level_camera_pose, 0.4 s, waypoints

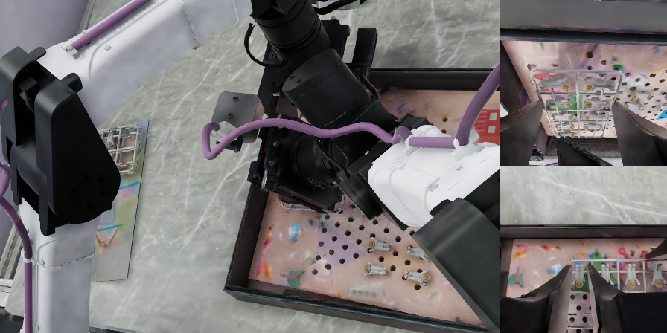R -232 649 325, -83 51 23, 25 -2 97, 19. L -187 665 409, -1 100 0, 97 1 -26, 76. Camera 718, -35 82 45, 92 39 0
R442662331417551523525498597019 L453666352499600500597501474076

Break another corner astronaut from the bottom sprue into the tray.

R441663331417551522524498597018 L453666352499600500597501474036
